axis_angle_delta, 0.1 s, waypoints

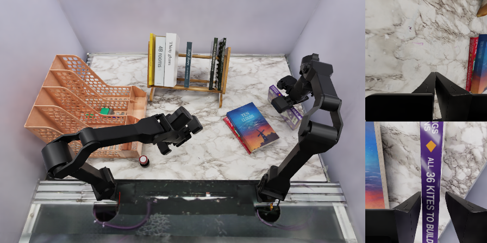R 346 -435 118, 12 -10 -99, 45 -88 15, 31. L 197 -1 94, 31 -45 -84, 36 -76 54, 0. Camera -169 17 853, 50 0 -87, 1 -100 1

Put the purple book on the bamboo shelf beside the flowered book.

right position: 0.0 -0.1 -0.5; rotation: 0.75 0.22 -0.63 0.5; gripper: 0.0
left position: 0.0 0.0 0.0; rotation: 0.45 -0.69 -0.57 0.6
